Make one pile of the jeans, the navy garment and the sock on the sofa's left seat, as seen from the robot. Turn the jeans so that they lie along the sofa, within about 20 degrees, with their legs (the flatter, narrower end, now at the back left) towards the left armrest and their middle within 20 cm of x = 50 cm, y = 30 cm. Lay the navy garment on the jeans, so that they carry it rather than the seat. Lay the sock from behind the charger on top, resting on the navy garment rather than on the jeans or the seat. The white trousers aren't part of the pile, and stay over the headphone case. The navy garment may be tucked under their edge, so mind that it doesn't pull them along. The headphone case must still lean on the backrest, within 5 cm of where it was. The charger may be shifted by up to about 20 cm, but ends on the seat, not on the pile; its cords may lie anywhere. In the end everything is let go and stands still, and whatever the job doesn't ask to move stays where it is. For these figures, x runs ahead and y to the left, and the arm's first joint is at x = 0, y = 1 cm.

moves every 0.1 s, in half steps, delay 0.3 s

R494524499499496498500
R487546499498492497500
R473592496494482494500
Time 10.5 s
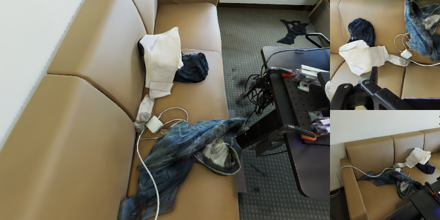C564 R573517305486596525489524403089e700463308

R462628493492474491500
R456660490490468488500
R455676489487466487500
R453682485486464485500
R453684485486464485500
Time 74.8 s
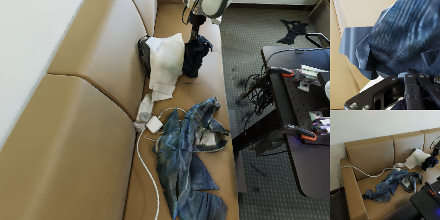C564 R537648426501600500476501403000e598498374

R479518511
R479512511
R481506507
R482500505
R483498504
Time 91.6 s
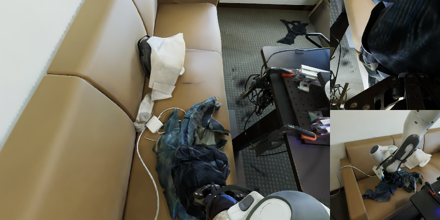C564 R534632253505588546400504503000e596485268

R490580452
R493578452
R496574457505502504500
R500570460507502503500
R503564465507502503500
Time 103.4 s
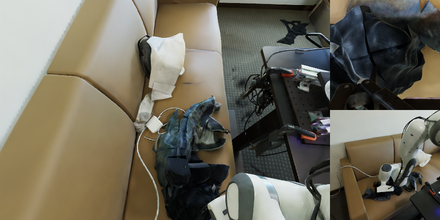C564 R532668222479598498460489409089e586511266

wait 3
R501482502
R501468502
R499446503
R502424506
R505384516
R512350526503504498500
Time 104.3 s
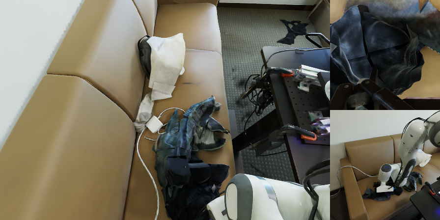C564 R531668221479598497460489409089e586510266

R504342573501516497500
R498344615498528497500
R489390664493542497500
R481434693492550498500
R478472699486556500500
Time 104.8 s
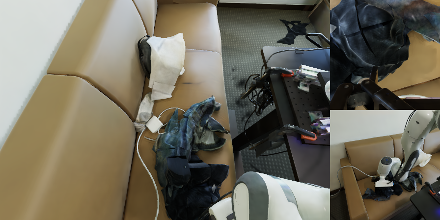C564 R527650222475597496459486410089e588498269

R476496693484558501500
R473504684482560502500
R467506678482560502500
R462508674482560502500
R459512673482560502500
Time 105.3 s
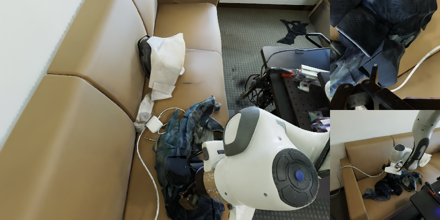C564 R518641256473596498435480426089e586486281

R456512673482560505500
R455514671482560505500
R455516667480560506500
R450516663480560506500
R443522660480560506500
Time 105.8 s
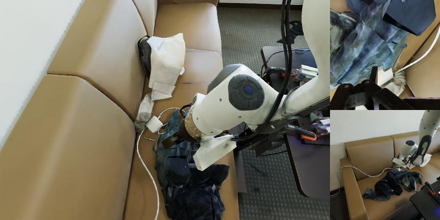C564 R508642292469595500415473455089e579488296

R438528659480558506500
R430556647481552507500
R425584636484546505500
R427618601488534503500
R427642571489524502500
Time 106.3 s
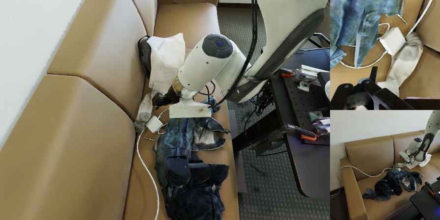C564 R499644325466594503407466488089e574494318

R433640540491514501500
R438630525493508500500
R448598519496506500500
R457570518
R468538513
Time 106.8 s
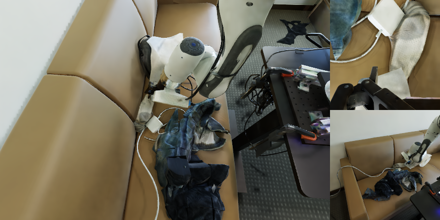C564 R489661343465594504407465505089e570512333

R479518508
R489504505
R495500503
hold
hold
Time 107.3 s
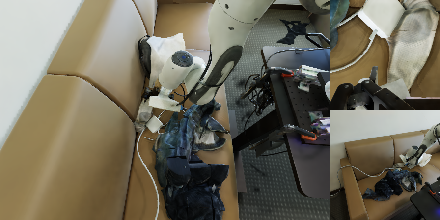C564 R482675346464593504407463506089e570529337

hold
hold
hold
hold
hold
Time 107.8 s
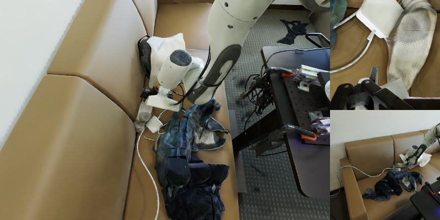C564 R482675346464593503407464508089e570529337

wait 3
R496514498
R491528494
R480558491497500499500
R469582489
R462592493
R461592501
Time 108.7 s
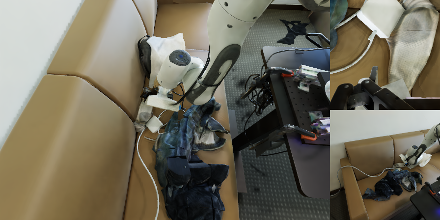C564 R482676346465594503407465508089e570529338

R464580507
R466566510
R468552509
R471542507
R477528505
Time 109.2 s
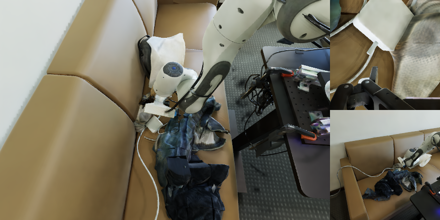C564 R478691344467594502406467508089e573547338

R483518504
R488510503
R491506501
R494504499
R496504498
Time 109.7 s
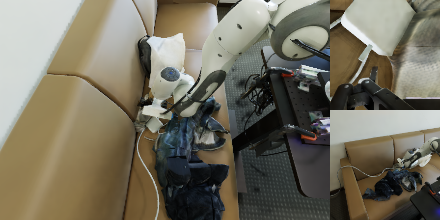C564 R475696345466594502406466509089e576557337

R498504497
hold
hold
hold
hold
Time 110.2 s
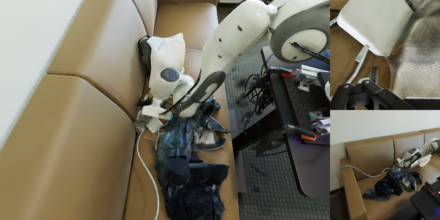C564 R474697345465594502407465509089e577559336

R500498500499500498460
R500498500499500498460
R500498500499500498460
R501500502500500500460
R507504500501500497460
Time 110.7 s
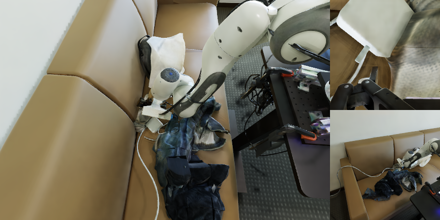C564 R474697345465594502407465509081e577560336

R513508499501500497460
R513508499501500497460
R512508500501500497460
R512508500
R512508500
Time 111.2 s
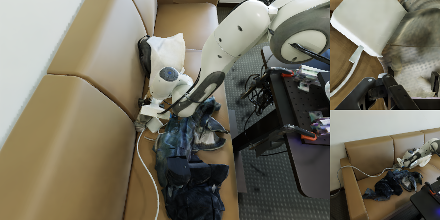C564 R473696345464593502407464509049e577559336

R512508500
R512508500
R512508500
R512506500
R512506500
R512506500
R512506500
R512506500
R512506500
R512506500
R511492498
R510478494
R511460491
R510444486
R506428484
R499416484
R495398482
R496386479
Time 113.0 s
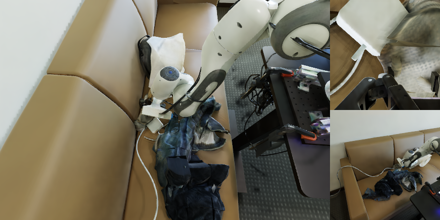C564 R474695344466594501406466508049e576557337

R504358473
R511334469
R520314464
R528304463
R543306451501504497490
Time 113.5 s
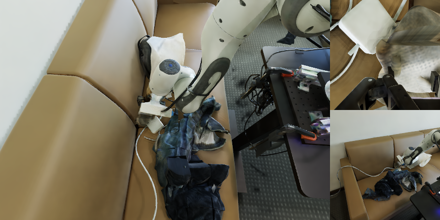C564 R474681341466594501406466507049e571539336

R554314439
R566336417500502496490
R574356400500500496490
R580384384500498493490
R582402376500496493490
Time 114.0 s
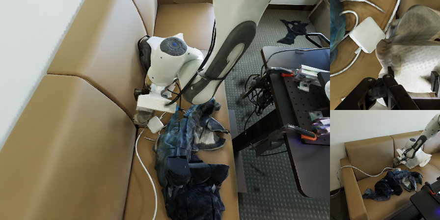C564 R477656333467594500406467506049e570511333

R583416373500496493490
R578422374502496492490
R575424376502496492490
R571424377500496493490
R568422376500496493490
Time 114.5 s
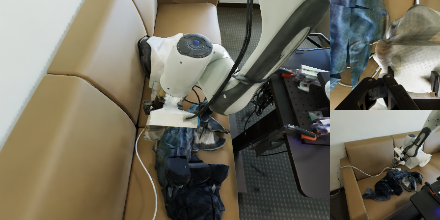C564 R492640310473596497404473499049e575490321

R568424373500496493490e560426431
R569424370498496494490e562430434
R570424368498496494490
R569428366500494496490
R566434365500496496490
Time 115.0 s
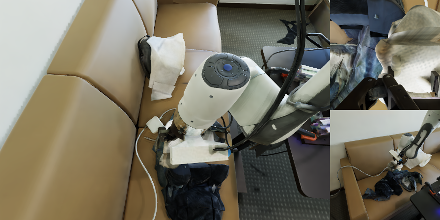C564 R507633285481598495402481492049e582479309

R561454366498498497490
R559472362498498497490
R550512371
R538544378
R521586403498508504490
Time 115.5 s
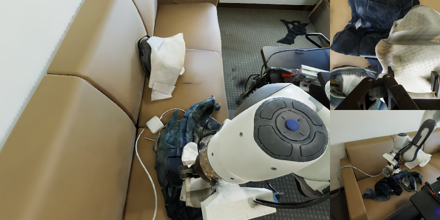C564 R524626256489599494402488483049e590473296

R499618425497508507490
R477624460495508508490
R465618489495508508490
R457592506494508509490
R454564510495508510490
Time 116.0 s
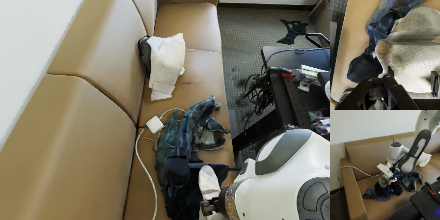C564 R537638239493600495402492481049e590480284

R459544510495506510490
R463536509495504508490
R468530506495502508490
R470532505495502508490
R472526501495500508490
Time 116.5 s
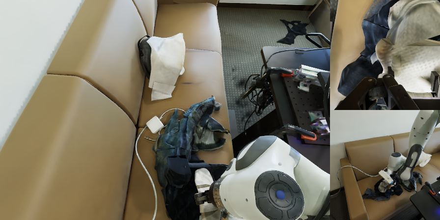C564 R537656244492600495402492483049e583494279

R474522500497500507490
R475518497497500507490
R476516496497500507490
R477514493496500505460
R474510493497500507460
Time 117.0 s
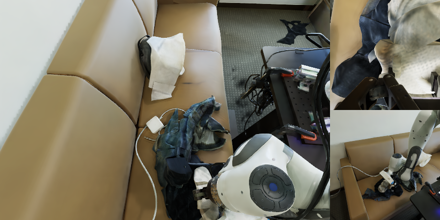C564 R536659245492599494402491484047e582496279

R475506495497500507460
R476504496497500507490
R476502496
R477502498
R477502498
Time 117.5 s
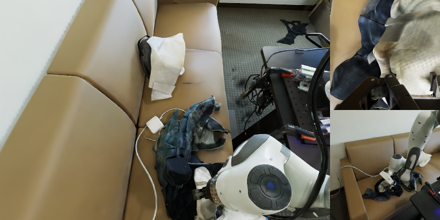C564 R536660245491599494402490485044e581498279

R477500498498500504532
R477500498498500504532
R477500498498500504532
R477500498498500504526
R480494494498498504512
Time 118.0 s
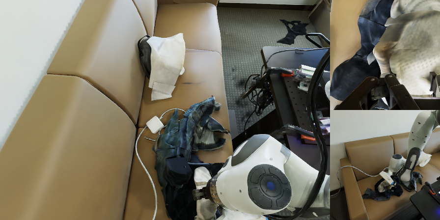C564 R536660245491599493402490485047e581498279

R483490492
R490490492
R498490494
R502492496
R506494498
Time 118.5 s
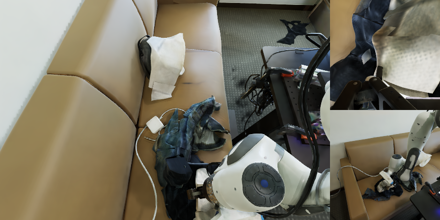C564 R533661245490599493402489484076e580500279

R506494498
R506494498
R506494498
R506494498
R506494501
R504494502
R504494502
R504496502
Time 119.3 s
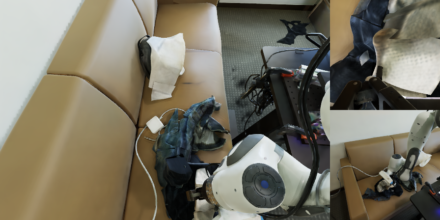C564 R533661244489599492402488484076e580500279

R504496502
R504498502
hold
hold
hold
R502490499
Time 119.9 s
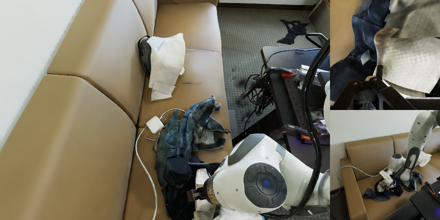C564 R533660245489599492402488484076e580499280

R504476500
R507460500
R510448501
R514424500
R522404500
R528370499
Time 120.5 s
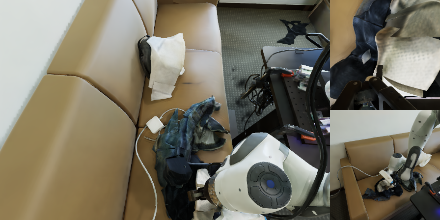C564 R533658244489599492402488484076e582496280

R534342497
R537332498
R535332499
R533354503
R527378502e584412539
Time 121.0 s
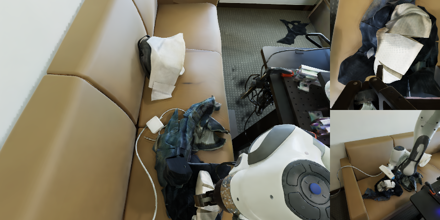C564 R535642243488599492402487484076e587483283

R520412501e564440526
R515438498
R510466496
R504486495
R498496494
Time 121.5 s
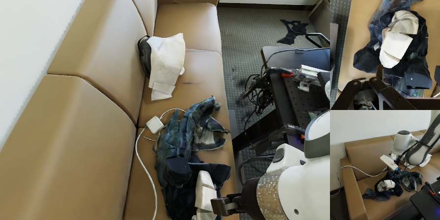C564 R540615242488599493402487484076e603462291

R497500492
R495500492
R495498492
R495498492
R495498492
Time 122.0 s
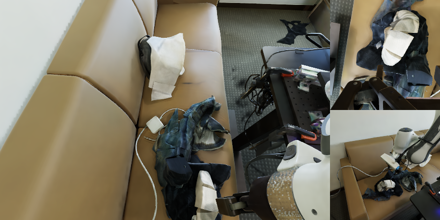C564 R542610243489599493402488485076e607459293

R493498493
R494500494
R495502496
R498502497
R499504498
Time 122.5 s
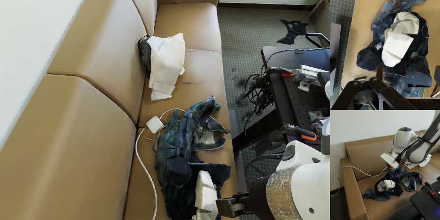C564 R542610242489599493402488484076e607459293

R499504498
R499504498
R499504498
R499504498
R499504498
R499504498
R499504498
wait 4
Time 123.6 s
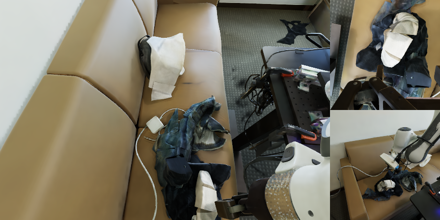C564 R542610241490599493402488484076e607460293

hold
hold
hold
hold
hold
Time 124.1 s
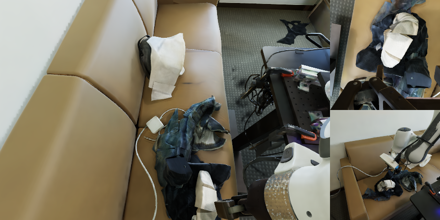C564 R541610241490599493402489484076e606460292

hold
hold
hold
hold
hold
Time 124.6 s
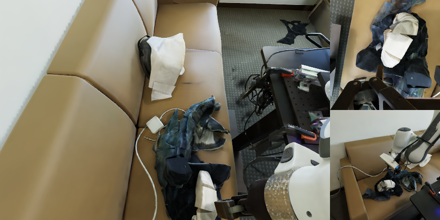C564 R541610241490599493402489484076e606460292

hold
hold
hold
hold
hold
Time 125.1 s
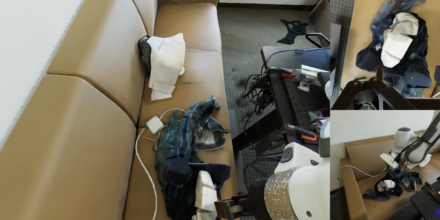C564 R541610241490599493402489484076e606460292

done
